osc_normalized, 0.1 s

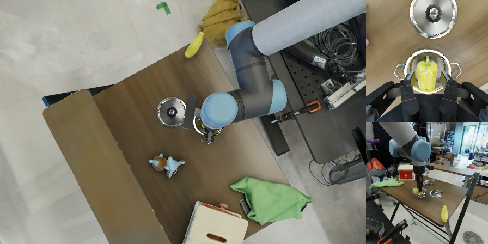R 594 64 57, 0 0 -100, -49 -87 0, 49. Camera 705 122 1105, -3 -8 -100, -93 36 0

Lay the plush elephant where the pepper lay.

[0.092, 0.029, 0.130, 0.002, 0.002, 0.007, -0.22]
